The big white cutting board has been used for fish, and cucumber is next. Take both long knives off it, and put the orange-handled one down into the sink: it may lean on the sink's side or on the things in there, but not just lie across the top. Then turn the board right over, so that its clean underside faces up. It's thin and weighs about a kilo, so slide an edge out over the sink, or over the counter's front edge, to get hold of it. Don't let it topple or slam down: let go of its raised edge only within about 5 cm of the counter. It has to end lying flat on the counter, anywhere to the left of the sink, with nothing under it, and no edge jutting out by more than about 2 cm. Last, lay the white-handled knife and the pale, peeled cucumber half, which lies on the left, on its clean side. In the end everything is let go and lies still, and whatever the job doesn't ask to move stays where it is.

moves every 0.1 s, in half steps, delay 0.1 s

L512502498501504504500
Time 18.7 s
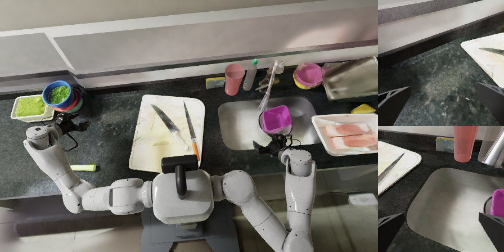C563 R586760364464558573590501543089e588728242 L353757397536556574590499457090e375749291

L524504498499510508500
L552514496498522516500
L574520493498530525500e487478470
L596524490497538531500e482470462
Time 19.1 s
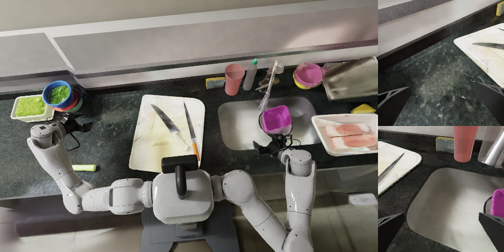C563 R586760364464558573590501543089e588728242 L361758397539559571585507448090e375749290

L605534484494542537500
L613534487494544537500
L614530489495546535500e479454493
L612526489495546537500e473438498
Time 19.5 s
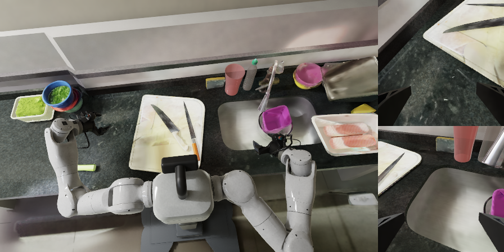C563 R586760364464558573590501543089e588728242 L383763395542571557562524425090e372744286

L607530486496544539500
L609524488497546537500
L610520492497546537500e493468548
L611516495499546536495e502488566
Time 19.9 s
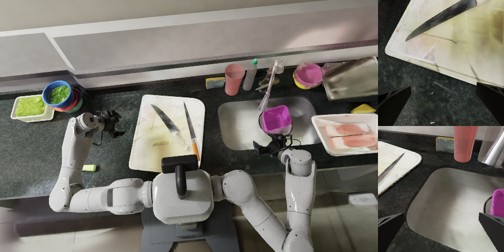C563 R586760364464558573590501543089e588728242 L405771392538583541527532409090e369736290

L611512497501546536495
L617510499501546534494
L621512498501548532500
L623514498501548532495e532480604
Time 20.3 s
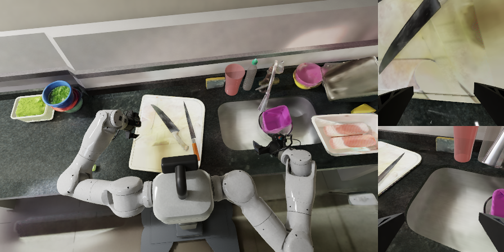C563 R586760364464558573590501543089e588728242 L426776390525593528488532406083e373736306

L621516498501548534500e533444610
L611514499501546536493
L611512501501546536495
L613516499501548536493
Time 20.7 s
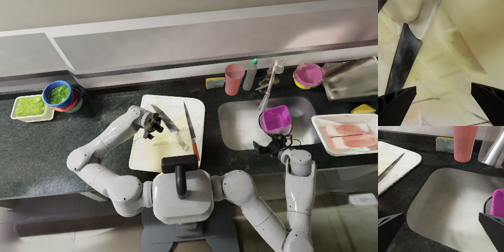C563 R586760364464558573590501543089e588728242 L450782388510597520452522415076e382729327

L613516499502548538495
L603516499501542534494e615428594
L591514498501538530500
L561508501501526520500
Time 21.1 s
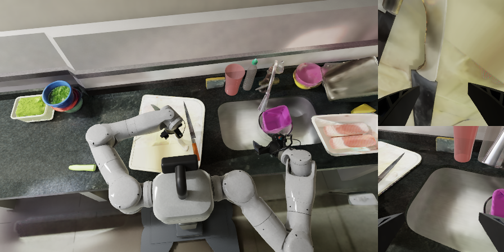C563 R586760364464558573590501543089e588728242 L471786386492598519425506435068e401717347

L542506500500516512500
L518504501499508506500e530470512
L506500501e513476504
L497496505
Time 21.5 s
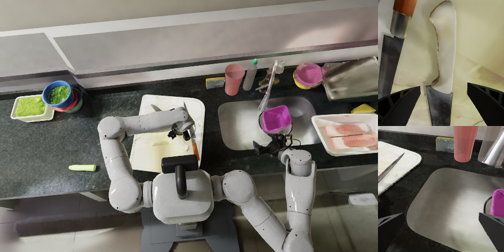C563 R586760364464558573590501543089e588728242 L478788386487597519418500443067e412712353

hold
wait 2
L502510498
L503522493
L504540489
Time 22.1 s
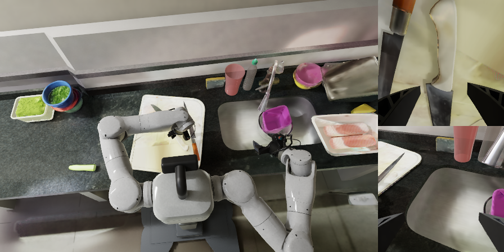C563 R586760364464558573590501543089e588728242 L478788386486597520418500443067e412711353

L504552487e513490504
L502552490e515482506
L496538501
L498526502
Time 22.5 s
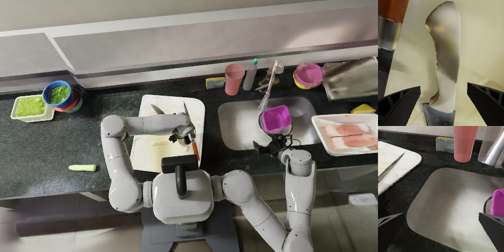C563 R586760364464558573590501543089e588728242 L479798385486597520418500443067e414711353

L500522498
L500512498500498500460e509484503
L500506498500498500460e508480501
L499496504502500502460
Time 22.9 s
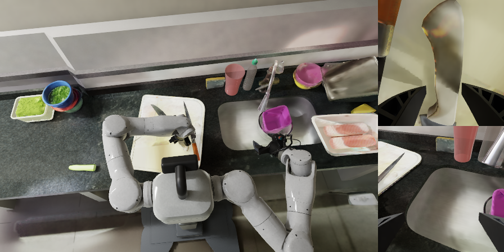C563 R586760364464558573590501543089e588728242 L479801384486597519418500442046e415711354

L500498502500500500462
L502498502500500500462
L502498502500500500462
hold
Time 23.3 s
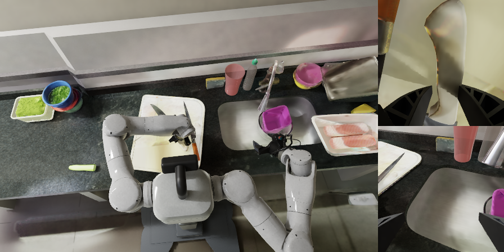C563 R586760364464558573590501543089e588728243 L478801385486597520418500442039e416709354

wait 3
R493502505502494498500 L500482500
R487504508503490493500 L500464500
R470508519504478487500 L486436500
R456512527505466481500 L467420499e466430477
R441516535506458475500 L422444496e431436460
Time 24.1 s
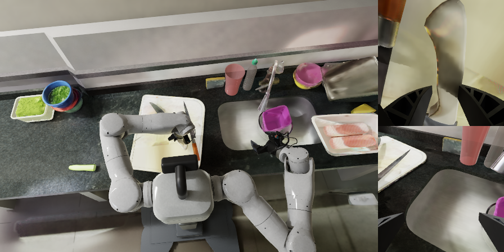C563 R582761367460559570584494553089e591727246 L477793383486597518418499443039e412705352

R435518538508454473500 L382474496
R429518539510450472500 L358496485
R431518539510450472500 L360498485
R433520538508450473500 L362500482
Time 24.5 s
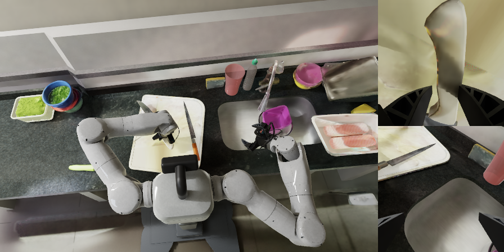C563 R570764375451563560559474576089e601724258 L455787381486597520417499444039e395697341

R433520538508450471500 L362502480
R435518536510450470500 L363502476
R434518532510450472500 L363502474
R435518526508452473500 L364504472
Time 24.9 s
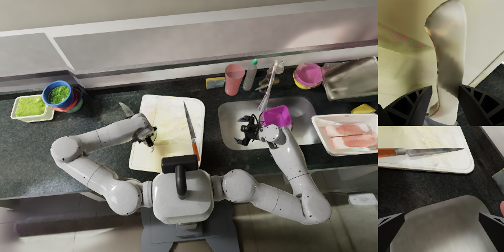C563 R557768383446571546522459589089e609720276 L427788377486597520417499444039e377700320

R435518522508450471500 L366506472
R436518518510450470500 L368508467
R435518514510450472500 L367508465
R436518506510450472494 L367510463502494498490
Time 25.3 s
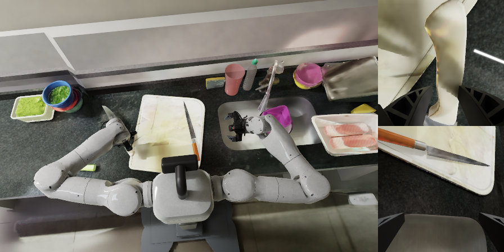C563 R544772387449579532482453586089e611718295 L401789372486597520417499445039e367708295

R438518503510450470494 L367512461502494498490
R439520495510450470493 L373512463502494498490
R438520493510450472495 L378510466502494498490
R437520485510450472493 L411506475
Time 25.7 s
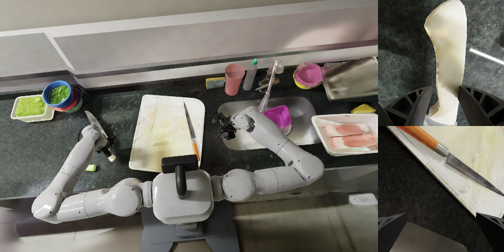C563 R533776387457588522444455569082e609715312 L374791365486597520417499444039e366718275

R438520481510450472495 L441504483e504500475
R437520473510450470492 L475502494e500490490
R439520471510452470494 L488508490
R439520469510450472492 L501506494
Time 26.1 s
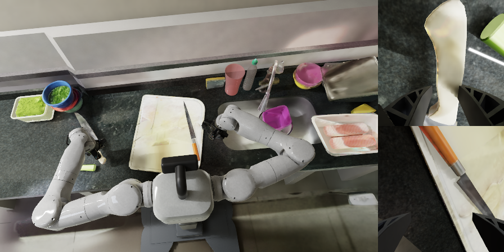C563 R521780383470594516416466542073e604713327 L364791362486597520418500442039e368720270

R441520470510450472494
R441520470510450470492
R439520469510448470494
R445518472508454473493
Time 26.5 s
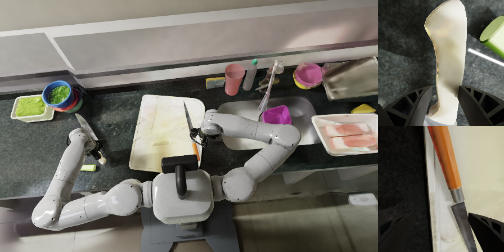C563 R509784378485598515402484507063e593711342 L364792362486597520418500442039e368720270

R452516475507460477495e426468560
R467512485506472485500e445464539
R483508492504482489500
R493504497501492494500
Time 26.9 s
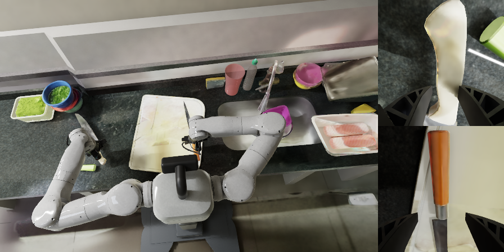C563 R501787374495598517402498483057e581706353 L364792362486597520418500442039e368720270

hold
hold
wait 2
R502512498 L500514500
R503522493 L500530500
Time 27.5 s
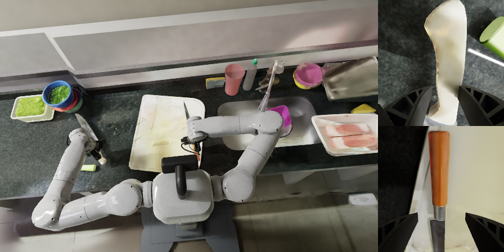C563 R501788374497598517402500480057e579706354 L364792362486597520418500442039e368720270

R502538490 L499544496
R502548490e493504505 L500550498
R503550491e489502508 L499540496
R504542497 L501528496
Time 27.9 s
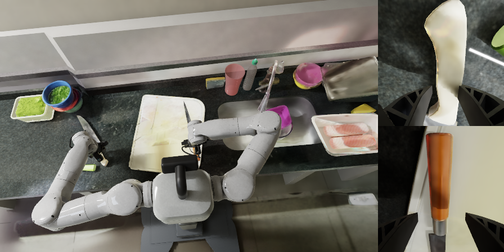C563 R501795372496598517402500480057e578707355 L364800362486597521418501442039e367719271

R502530500 L500512500
R500520498 L500504500
R498510500500502502460 L500502500500500500523
R498504498500502502460 L500502500500500500523
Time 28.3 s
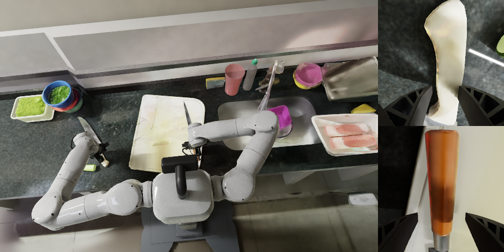C563 R501800372497598517402500480051e577709356 L364802362486597520418500442040e367719271

R500502500500502500460 L500502498498500500520
R500502500500500500475
R500502500500500500475
R500502500500500500475
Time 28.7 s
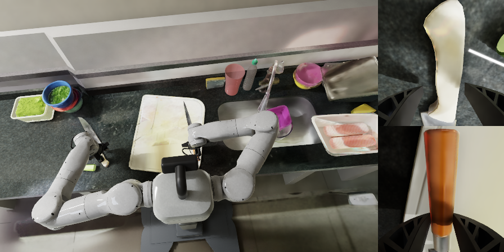C563 R501801372497598517402500481026e577709355 L364802362486597520418500442061e367719272

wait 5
R500482498 L500482500
R502464498 L500464500
R516442510500510500490 L514436512502504500500
R531432520502522502490 L527418518502510498500
R558452536504540501490 L565442541499524494516
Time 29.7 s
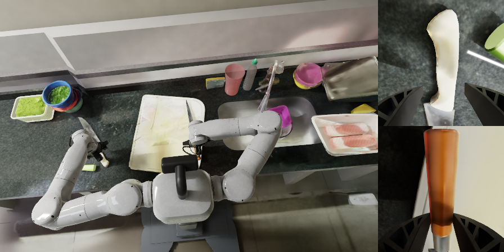C563 R504793372498599516401500486026e580706353 L366794361487598518417499444061e367719272

R581480542502552502490e546480459 L597474556497536492516
R594494545500558500490e546484457 L618496557493544493518
R596492546502560500490 L620504555491544493510
R595492542500560500490 L618514555491544493509
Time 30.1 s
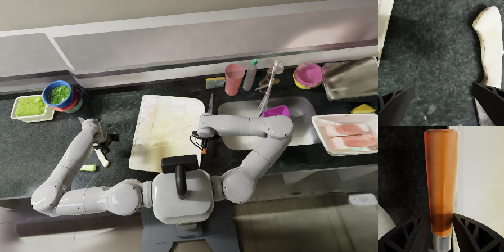C563 R520789380504598517403500523026e589703346 L385789371497599517406503466083e366714285

R595494540500560500490 L616518555491544493500
R597496538502560500490 L611524550491542495500e523494610
R600496531500558500490e529494461 L606526549491540495500e530506607
R603498525500558500490e528492459 L584526532493528493500
